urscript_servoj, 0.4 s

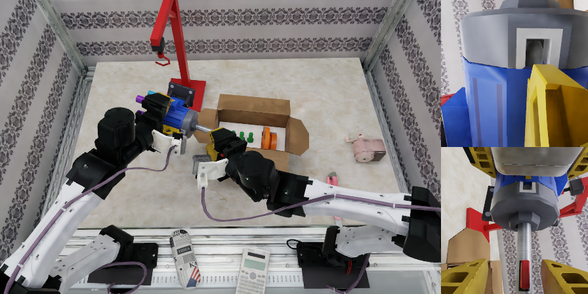R joints 69 71 50 9 31 -65, 220 37 298, 78 60 -17, 32 -15 93, 40. L joints -25 52 56 -26 1 90, 283 151 314, 82 -44 -37, -33 18 -93, 86. Camera -169 3 956, 49 2 -87, 0 -100 -2
servoj([1.2093, 1.2388, 0.8814, 0.1600, 0.5383, -1.1380]) # right
rq_move(147) # right
servoj([-0.4449, 0.9071, 0.9723, -0.4463, 0.0129, 1.5675]) # left
rq_move(19) # left

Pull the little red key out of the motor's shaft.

servoj([1.1934, 1.2378, 0.8830, 0.1986, 0.5039, -1.1403]) # right
rq_move(146) # right
servoj([-0.4467, 0.9049, 0.9717, -0.4267, 0.0116, 1.5663]) # left
rq_move(130) # left
